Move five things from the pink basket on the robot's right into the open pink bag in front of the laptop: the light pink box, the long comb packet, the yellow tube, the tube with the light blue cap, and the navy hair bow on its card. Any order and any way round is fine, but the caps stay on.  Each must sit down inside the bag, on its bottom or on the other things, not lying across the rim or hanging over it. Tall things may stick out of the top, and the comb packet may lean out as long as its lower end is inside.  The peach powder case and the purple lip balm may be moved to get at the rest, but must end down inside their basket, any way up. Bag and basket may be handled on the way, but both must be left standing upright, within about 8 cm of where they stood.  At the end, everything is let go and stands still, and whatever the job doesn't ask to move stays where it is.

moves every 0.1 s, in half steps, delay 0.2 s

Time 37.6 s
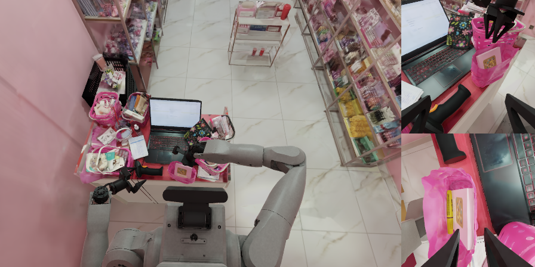C562 R483788358462592503532510594032e606714328 L425770334569542559565500424089e394775197

R550484553507518505509e539512468
R549482555507518505508e534514469
R550488553507518505500
R554496553509520504508
R555496555511522505508
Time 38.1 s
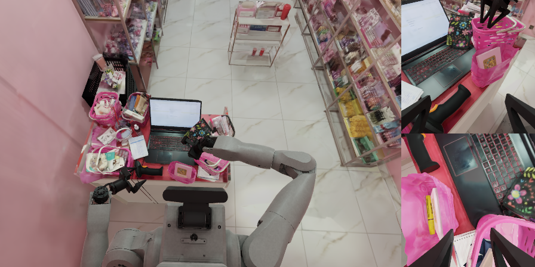C562 R493783371457589516545506589045e615715322 L425770334569542559565500424089e394775197

R543496544508518506505
R540516534500512500500
R538534529495508496500
R535552521493506491500e494526498
R523560507491502490500e489530500
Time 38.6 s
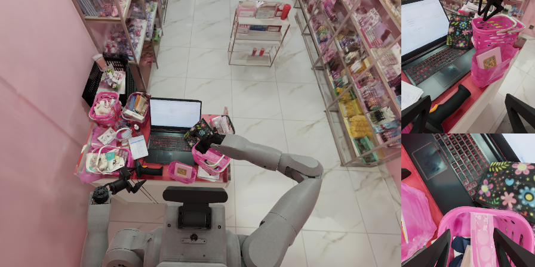C562 R505784384459587527558502582053e620717317 L425770334569542559565500424089e394775197

R510560491488498493500
R506546492492498494500
R506532500496500494500
R506524502496500494500
R503520499
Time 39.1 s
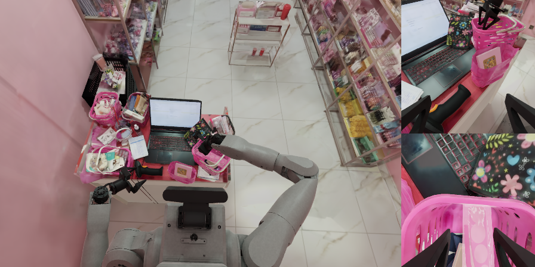C562 R509796384464591522558503581053e618721317 L425770334569542559565500424089e394775197

R502518496
R503516497496498498500
R505518498497500497500
R502514501497500497500e494516500
R501514498e494516498
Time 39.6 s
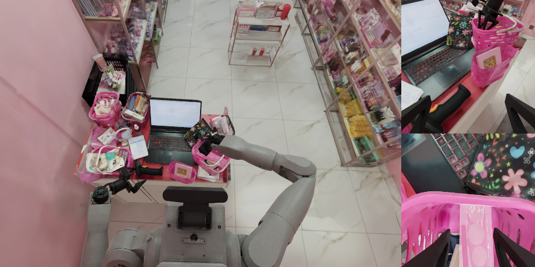C562 R510801385467592520558503581053e617722318 L425770334569542559565500424089e394775197

R502512496
R502506496
hold
hold
hold
